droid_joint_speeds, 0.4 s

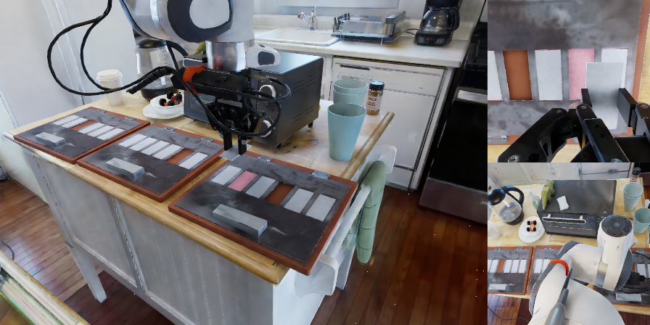R joints -59 16 32 -131 -15 143 -14, 471 -234 97, -1 0 -100, 3 100 0, 33. Camera 1 -567 410, 71 47 -52, 54 -84 -3

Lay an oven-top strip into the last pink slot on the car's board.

[0.03, 0.16, -0.11, 0.01, -0.14, 0.13, 0.04, 1.00]
